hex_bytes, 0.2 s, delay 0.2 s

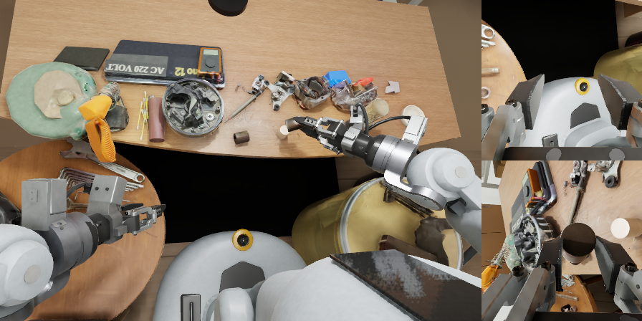R 260 590 259, -63 59 51, 57 79 -21, 30. L -59 614 61, 46 82 33, 88 -47 -7, 54. Camera 705, 19 95 26, 98 -20 0

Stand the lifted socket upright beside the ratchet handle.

7A27998548BA7A28C5D128B98C17DE7508118D2712
